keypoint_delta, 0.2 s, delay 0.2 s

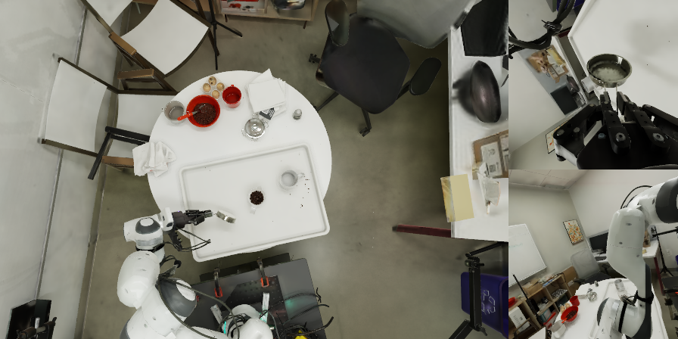R -191 1364 10, 89 41 21, -46 82 33, 19. Camera 1506, 0 99 15, 100 0 0

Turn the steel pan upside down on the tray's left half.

R527507458492520492517463503
